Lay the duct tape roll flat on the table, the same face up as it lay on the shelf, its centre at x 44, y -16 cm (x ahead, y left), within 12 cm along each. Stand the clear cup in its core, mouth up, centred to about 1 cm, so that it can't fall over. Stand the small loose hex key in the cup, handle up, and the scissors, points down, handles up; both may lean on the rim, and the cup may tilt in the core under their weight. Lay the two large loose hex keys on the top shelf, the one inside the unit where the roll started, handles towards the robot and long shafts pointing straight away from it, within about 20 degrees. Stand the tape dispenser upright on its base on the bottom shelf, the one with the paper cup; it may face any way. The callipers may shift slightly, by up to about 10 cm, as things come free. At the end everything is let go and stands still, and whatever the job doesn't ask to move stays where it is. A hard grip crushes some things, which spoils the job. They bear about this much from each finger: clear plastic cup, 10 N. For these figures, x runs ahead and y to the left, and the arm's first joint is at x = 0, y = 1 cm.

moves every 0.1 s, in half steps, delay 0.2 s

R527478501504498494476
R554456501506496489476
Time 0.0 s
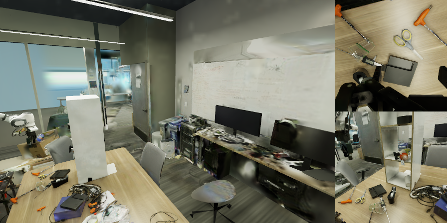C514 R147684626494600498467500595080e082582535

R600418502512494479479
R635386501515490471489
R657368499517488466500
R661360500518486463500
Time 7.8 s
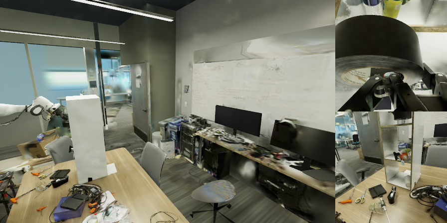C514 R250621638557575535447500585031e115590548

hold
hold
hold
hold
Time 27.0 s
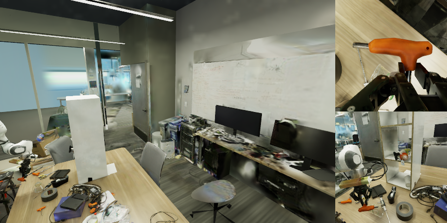C514 R156741579501595470406511531019e107587544

R558292506510522442490
R555296509515522447490
R557300513522524457490
R559302519528524465490
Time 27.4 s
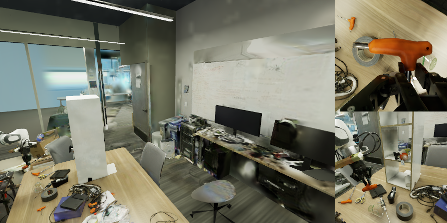C514 R167711584525593474415534541019e077582538

R564302523535524475490
R564306528539524484490
R565308531544522495490
R566310533546520503490
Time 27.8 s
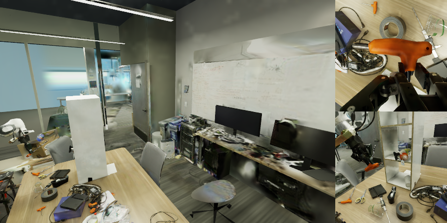C514 R177682588539591484428541556019e061585531

R568314537548520508490
R572316541550520512490
R586328552548520513490
R603340564545520512490
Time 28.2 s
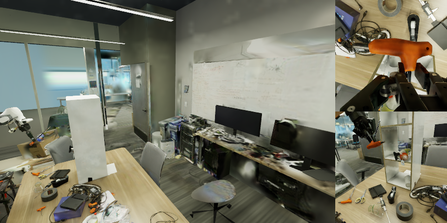C514 R187653593539592503436525573019e060585527

R630366580537516507490
R652388592529516500490
R671424605521514497490
R685450612517512494490
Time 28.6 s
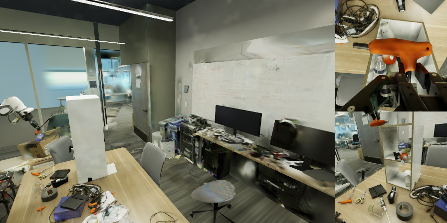C514 R200628601539590521442506581019e070583529

R697472618514510491490
R704484619510508489490
R698494612507508490490
R689500606505506491490
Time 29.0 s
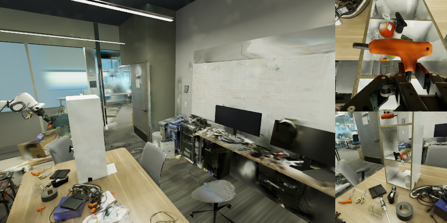C514 R222620615542587528445500583019e092583536

R668510594502506495490
R651518582499506498490
R629528568498506501490
R616530558497508504490
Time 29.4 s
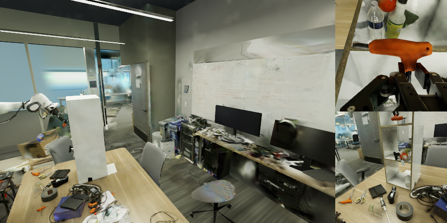C514 R245622630544585530445499583019e116590546

R596530544496508502490
R581526532497508499490
R567528521499508498490
R557538513497510499490
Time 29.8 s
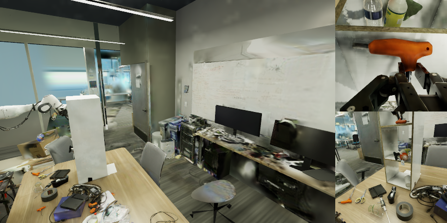C514 R258627639542586529444499583019e133603555

R550544508497510499490
R544552504496510500490
R535550499496508500490
R528548494494508501490
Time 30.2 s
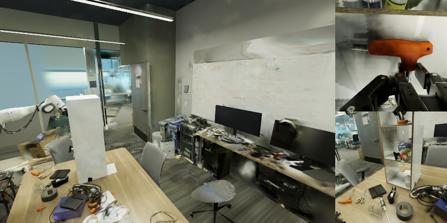C514 R263628643543585531444498583019e139610559

R524544491494508501490
R521542488494508501490
R521540488492508502490
R518540487492508502490
